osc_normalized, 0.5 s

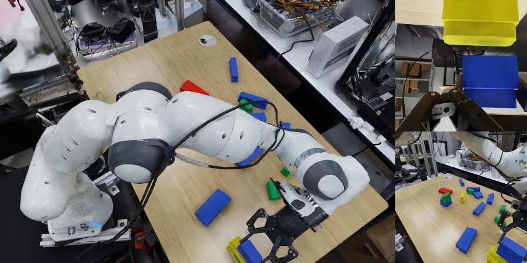R 418 -349 192, -81 -18 -56, 23 -97 -2, 63. Camera 244 -407 978, 19 50 -85, 94 -35 0

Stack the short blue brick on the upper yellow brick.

[0.000, -0.002, -0.059, 0.000, 0.000, 0.000, 0.48]
